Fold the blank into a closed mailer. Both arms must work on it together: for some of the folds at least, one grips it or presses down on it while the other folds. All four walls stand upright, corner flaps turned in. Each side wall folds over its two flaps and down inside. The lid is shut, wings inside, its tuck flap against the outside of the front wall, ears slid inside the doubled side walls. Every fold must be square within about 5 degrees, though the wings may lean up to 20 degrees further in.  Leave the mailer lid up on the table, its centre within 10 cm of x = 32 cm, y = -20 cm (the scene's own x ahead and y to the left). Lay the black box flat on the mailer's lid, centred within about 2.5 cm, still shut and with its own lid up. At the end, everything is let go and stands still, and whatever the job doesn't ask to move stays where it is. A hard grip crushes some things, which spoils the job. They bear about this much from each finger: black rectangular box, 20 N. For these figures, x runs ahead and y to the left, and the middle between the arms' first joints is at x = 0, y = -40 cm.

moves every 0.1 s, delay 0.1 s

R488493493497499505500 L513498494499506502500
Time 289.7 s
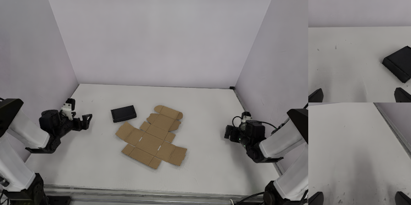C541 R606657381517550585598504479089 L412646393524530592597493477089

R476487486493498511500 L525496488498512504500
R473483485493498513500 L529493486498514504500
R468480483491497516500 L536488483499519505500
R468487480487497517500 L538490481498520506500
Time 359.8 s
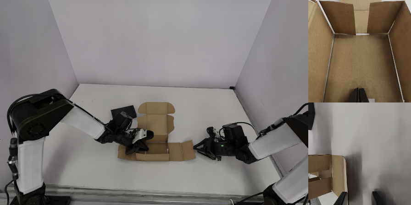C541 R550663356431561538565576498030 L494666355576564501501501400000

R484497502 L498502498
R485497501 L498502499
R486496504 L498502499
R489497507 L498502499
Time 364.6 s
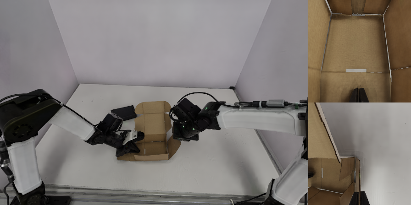C541 R526642358478589539597523502001 L484666353576565501504497400000

R490500499500500489500 L500503502502501497500
R485497499500500487500 L500503502
R492499498500501491500 L499503502
R498500497500502491500 L499503501
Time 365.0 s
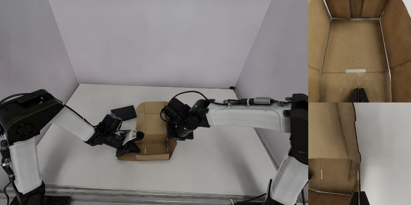C541 R521642358486591539599514503001 L484666353578563501503498400000

R501500497500502491500 L499503501
R496499498500501491500 L499503501
R495500498500501492500 L499503501
R496500498500501492500 L499503501
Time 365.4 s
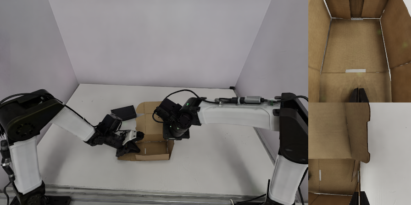C541 R519642358493592539600506503001 L484666353578563501503498400000

R497501498500501492500 L499503501
R498501498500501494500 L499503501
R501501498500501496500 L499503501
R503500498 L499503501
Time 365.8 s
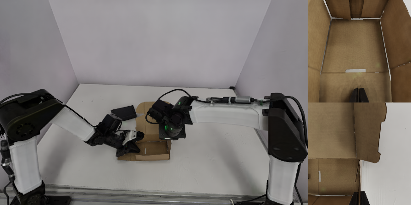C541 R517642358498592540600501503001 L484666353578563501503498400000

R503500498 L498503501
R502500498 L499503501
R501500498 L499503501
L499503501
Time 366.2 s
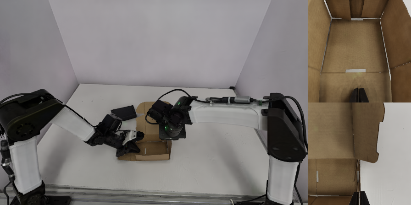C541 R518642358500592540600499503001 L484666353578563501503498400000

L498503501
L498503501
L498503501
L498503501
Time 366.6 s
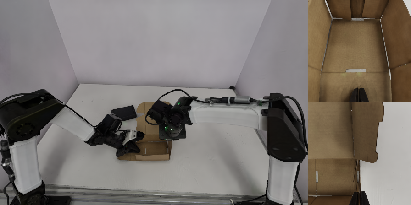C541 R518642358500592540600499502001 L484666353578563501503498400000

R500500500499500500516 L498503501
R500500500499500500516 L498503501
R500500500499500500513 L498503501
L498503501
L498503501
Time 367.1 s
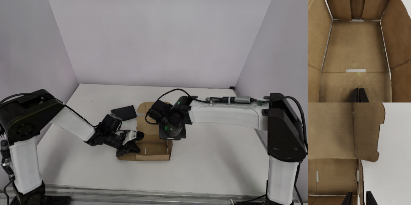C541 R518641358500592540600499501016 L484666353578563501503498400000

L498503501
R499481500 L498503501
R500461500 L498503501
R500463500 L498503501
R504477498 L498503501
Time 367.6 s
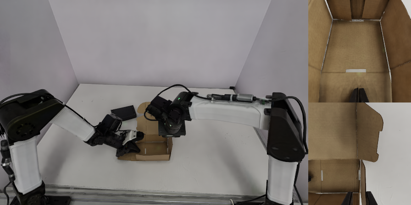C541 R516633359498591541600502501016 L484666353578563501503498400000

R524496495498499497500 L498503501
R538500496498499497500 L498503501
R543499497 L498503501
R534506501 L498503501
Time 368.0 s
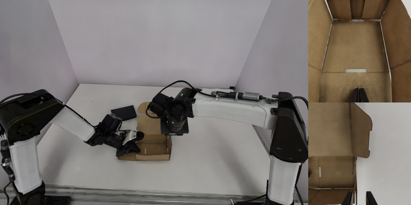C541 R524634357503593537600496501016 L484666353578563501503498400000

R520518504502498504500 L498503501
R509523502502497503500 L498503501
R503517503501497503533 L498503501
R498502505502498505533 L498503501
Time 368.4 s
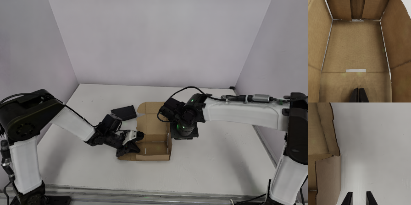C541 R530640356504593537600495502028 L484666353578563501503498400000

R498497506502499504520 L498503501
R501498503501499503500 L498503501
R502498502 L498503501
R502498502 L498503501
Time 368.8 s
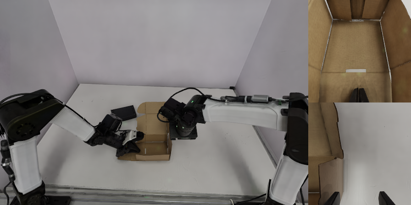C541 R528640357501592538600498502048 L484666353578563501503498400000

R490501501501499502510 L498503501
R476503500501499501510 L498503501
R467509499501499501507 L498503501
R462515499 L498503501
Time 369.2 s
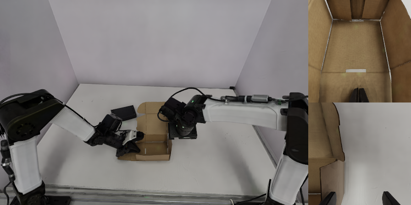C541 R525640359499592539600500503057 L484666353578563501503498400000

R468524497 L498503501
R473526498 L498503501
R479527501 L498503501
R482527502502503501500 L498503501
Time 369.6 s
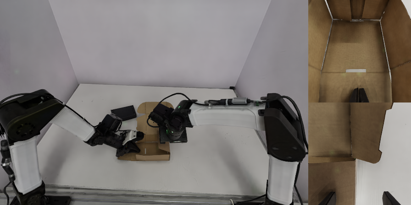C541 R518648357500593537600498505058 L484666353578563501503498400000

R486519502502502502500 L498503501
R490513501502502501500 L498503501
R494509499 L498503501
R494510497 L498503501
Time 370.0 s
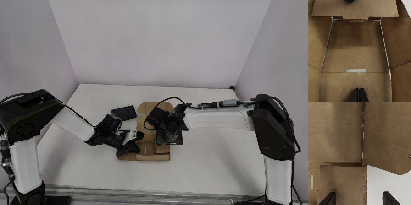C541 R515651359498592539600501504058 L484666353578563501503498400000

R492511496 L498503501
R492511496 L498503501
R493509497 L498503501
R494510499501501499487 L498503501
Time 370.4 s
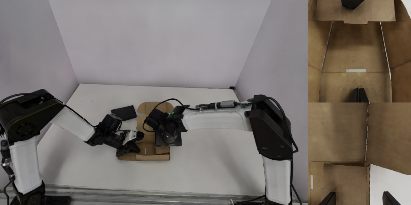C541 R515653358499593538600500504058 L484666353578563501503498400000

R494512500502502499487 L498503501
R494512500502501499492 L498503501
R498514499 L498503501
R502514499 L498503501
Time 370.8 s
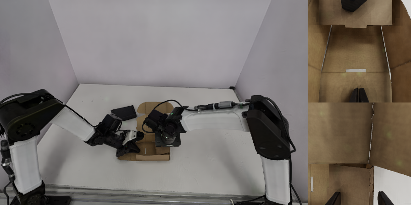C541 R514654358498592538600501504046 L484666353578563501503498400000

R503513498 L498503501
R506513498 L498503501
R506511499 L498503501
R506509499 L498503501
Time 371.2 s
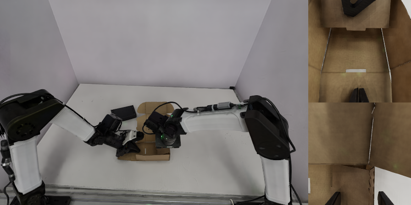C541 R515657358498592538600501504046 L484666353578563501503498400000

R505507499501501498489 L498503501
R505504499501501499489 L498503501
R506503500501501499481 L498503501
R506502500501501499487 L498503501
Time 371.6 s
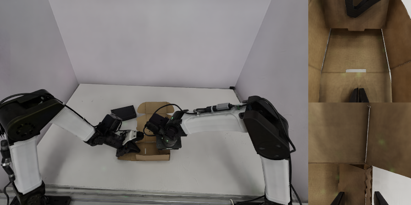C541 R516659357499593538600500504031 L484666353578563501503498400000

R504499501502501499483 L498503501
R502497502502501500490 L498503501
R503497502502501500494 L498503501
R502497502 L498503501
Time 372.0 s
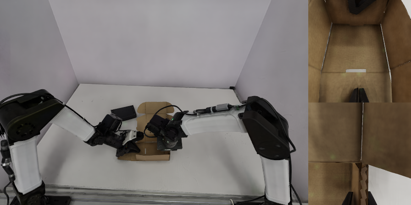C541 R516659357500593538600499503014 L484666353578563501503498400000

R502497501 L498503501
R502496502 L498503501
R501496502502501500494 L498503501
R501497501501501500494 L498503501
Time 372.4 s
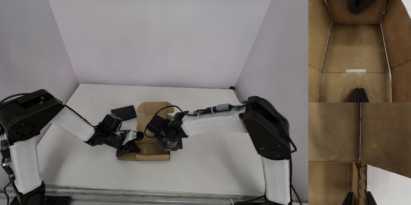C541 R517659357499592539600499503011 L484666353578563501503498400000

L498503501
R498499501 L498503501
R498499501 L498503501
R498499501 L498503501
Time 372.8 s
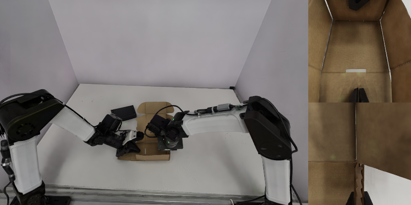C541 R517659357500592539600499503007 L484666353578563501503498400000

R498499501 L499503501
R498499501 L498503501
R498499501 L498503501
R498499501 L498503501
R498499501 L498503501
L498503501
R498499501 L498503501
L498503501
L498503501
L498503501
L498503501
L498503501
L498503501
L498503501
L498503501
L498503501
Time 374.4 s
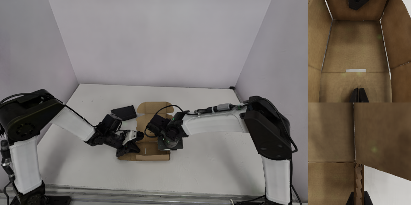C541 R517658357500592539600498503007 L484666353578563501503498400000

L498503501
R499500501500499500511 L498503501
R499500501500499501511 L498503501
R500501500500499500508 L498503501
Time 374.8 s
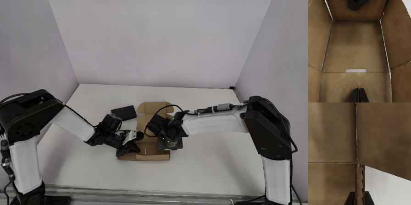C541 R516658358499592540600500503017 L484666353578563501503498400000

R504504497 L498503501
R504504496 L498503501
R504504496 L498503501
R504480494 L498503501
R505457492 L498503501
R505457493 L498503501
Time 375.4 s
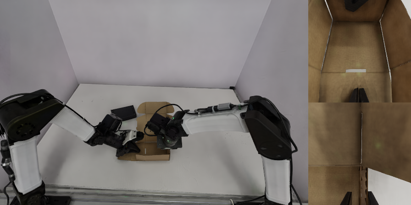C541 R516656358499592539600500502018 L484666353578563501503498400000

R503465494 L498503501
R514483495497499505500 L498503501
R523498496493498511500 L498503501
R529500499491497518500 L498503501
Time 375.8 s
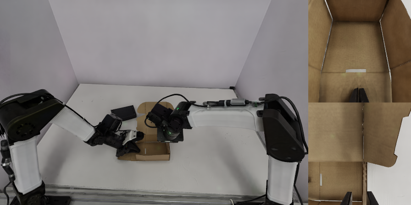C541 R518647358494592539600506502018 L484666353578563501503498400000

R527495504492496524500 L498503501
R517492506493495527500 L498503501
R511494503494493529500 L498503501
R509495502493492529500 L498503501
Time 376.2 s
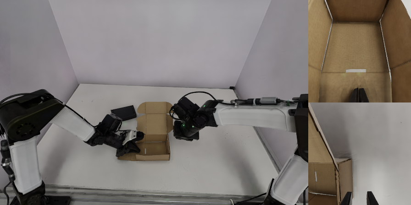C541 R530644361473590534596529498018 L484666353578563501503498400000

R510496501493491529500 L498503501
R509493502494490530500 L498503501
R509492501494490531500 L498503501
R500496504501486527500 L498503501
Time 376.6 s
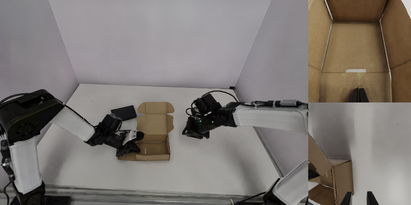C541 R538644364451582529585553496018 L484666353578563501503498400000

R491499507507482524500 L498503501
R483502510513479521500 L498503501
R482506513515479519500 L498503501
R485511516516480518483 L498503501
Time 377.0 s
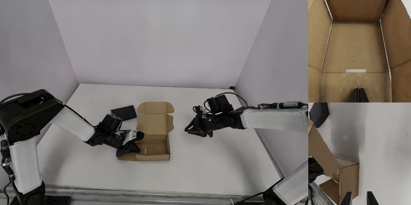C541 R538644369432568528573568509018 L484666353578563501503498400000

R487511515517480518483 L498503501
R487507514517481517492 L498503501
R488504512516482516500 L498503501
R488501508515484514500 L498503501
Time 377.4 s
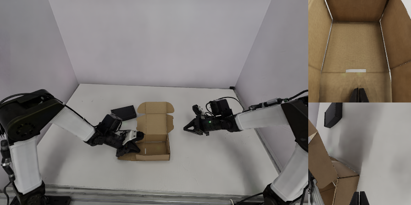C541 R537648375421555527561575527000 L484666353578563501503498400000

R490500502511487511500 L498503501
R491500500509488509500 L498503501
R493502500507489508500 L498503501
R494506501507489508500 L498503501
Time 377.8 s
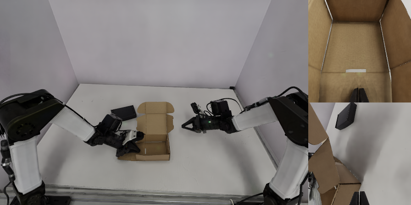C541 R535648378415546526552576539000 L484666353578563501503498400000

R495506502506490508500 L498503501
R494503504508490509500 L498503501
R494499502507491508500 L498503501
R494497501506492506500 L498503501
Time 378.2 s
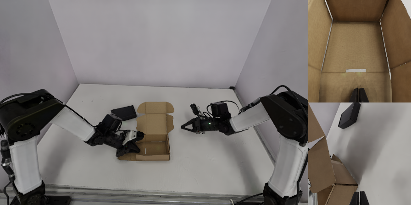C541 R535651379412540523547577544000 L484666353578563501503498400000

R494495499504493504500 L498503501
R495495499503494503500 L498503501
R496498498502495503500 L498503501
R496499498501495503500 L498503501
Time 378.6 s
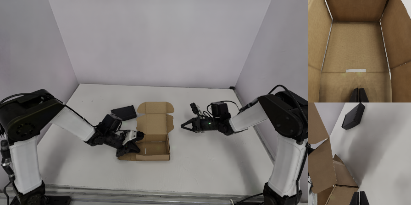C541 R535650379410538522544576548000 L484666353578563501503498400000

R497501498500496502500 L498503501
R498501499 L498503501
L498503501
L498503501
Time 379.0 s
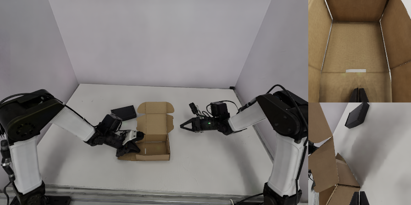C541 R534650379409536519541577550000 L484666353578563501503498400000

L498503501
L498503501
L498503501
R491502498 L498503501
R482502497 L498503501
R473502496497501499500 L498503501
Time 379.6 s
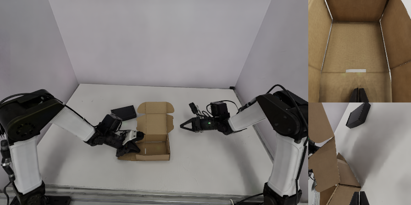C541 R533650379409536519540577550000 L484666353578563501503498400000

R467501496497502499500 L498503501
R473489492498502500500 L498503501
R483479489499504500500 L498503501
R486473489499504500500 L498503501
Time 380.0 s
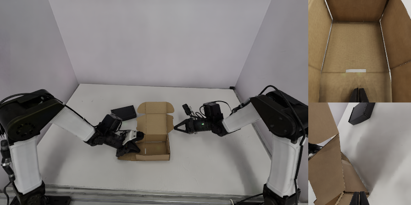C541 R525650376408537516540578548000 L484666353578563501503498400000

R485467487500504500500 L498503501
R484475486499503499500 L498503501
R486488488498503498500 L498503501
R490495491497504498500 L498503501
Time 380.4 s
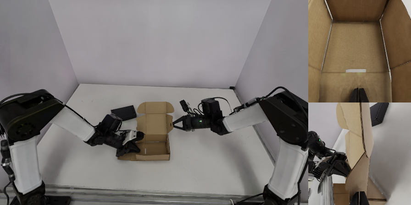C541 R520641373408535517539577551000 L484666353578563501503498400000

R492496494497504498500 L498503501
R491495496498504499500 L498503501
R490494497499504499500 L498503501
R489493498500503500500 L498503501
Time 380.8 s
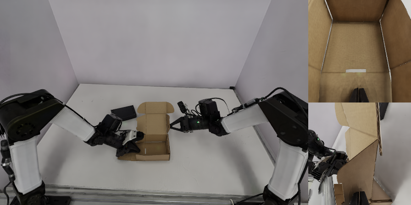C541 R518642372409537517541578548000 L484666353578563501503498400000

R490492499500503500500 L498503501
R492491501501503501500 L498503501
R494492502501503501500 L498503501
R496493502501503501500 L498503501
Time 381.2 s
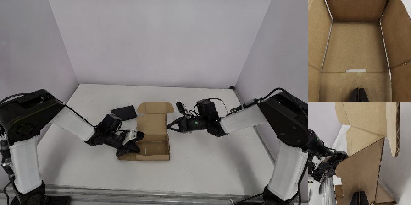C541 R517642371409538517541578548000 L484666353578563501503498400000

R495492501 L498503501
R495492501 L498503501
R496493501 L498503501
R498493502 L498503501
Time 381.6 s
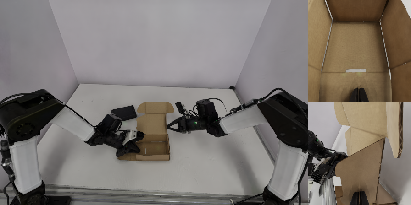C541 R516642371409538518542578547000 L484666353578563501503498400000

R500493502 L498503501
R500494501 L498503501
R500495500 L498503501
R500497499 L498503501
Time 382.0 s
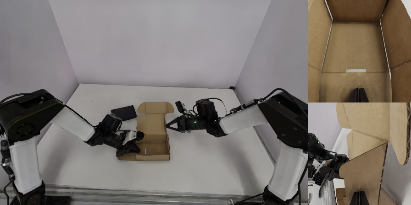C541 R515640372409537520542578547000 L484666353578563501503498400000

L498503501
R500502499 L498503501
R500502499 L498503501
R500502499 L498503501
R500502499 L498503501
R500502499 L498503501
R500502499 L498503501
R500502499 L498503501
R500502499 L498503501
R500502499 L498503501
R500502499 L498503501
R500502499 L498503501
L498503501
L498503501
R514502502 L498503501
R528503505 L498503501
R540504507498499499500 L498503501
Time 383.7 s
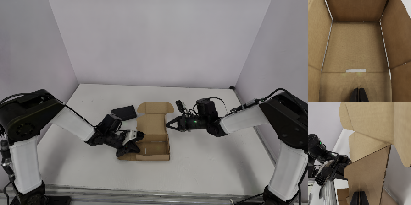C541 R516640372409536519541578548000 L484666353578563501503498400000

R550505508 L498503501
R543503515499497501500 L498503501
R534502520501495503500 L498503501
R525501525501493504500 L498503501
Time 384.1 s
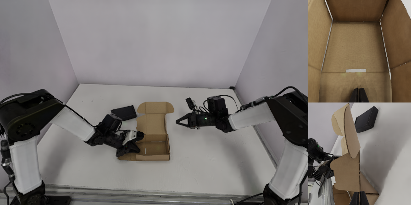C541 R530640379409536521542578546000 L484666353578563501503498400000

R517502524502493504500 L498503501
R509502521500494502500 L498503501
R504503516499496501500 L498503501
R500502516498497500500 L498503501
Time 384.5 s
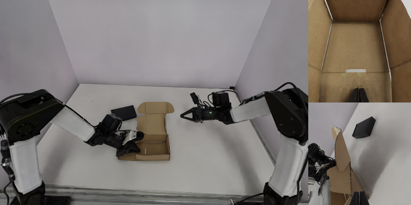C541 R533638387407532519537578550000 L484666353578563501503498400000

R501503515498498500500 L498503501
R503506513497498500500 L498503501
R504507511497499500500 L498503501
R505507510497499500500 L498503501
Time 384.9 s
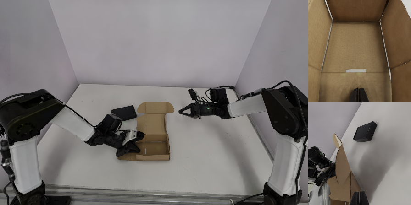C541 R532637392407531518536578552000 L484666353578563501503498400000

R505506510497499499500 L498503501
R505505511 L498503501
R505506511 L498503501
R506508507497500500500 L498503501
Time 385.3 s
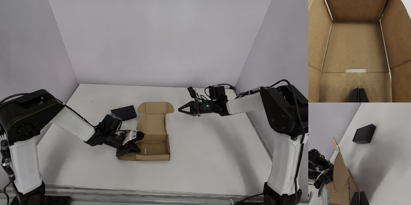C541 R532635395407532518536577552000 L484666353578563501503498400000

R506510503496500500500 L498503501
R506510501497500500500 L498503501
R506509501497500500500 L498503501
R506509501497500500500 L498503501
R506509501497500500500 L498503501
R505508501 L498503501
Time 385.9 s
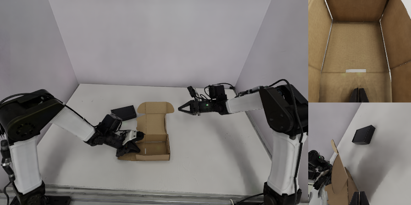C541 R532636395407532518536578551000 L484666353578563501503498400000

R503506500 L498503501
R501502500 L498503501
L498503501
L498503501
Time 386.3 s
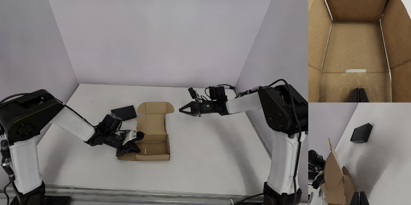C541 R533638395407532517536579549000 L484666353578563501503498400000

L498503501
L498503501
L498503501
L498503501
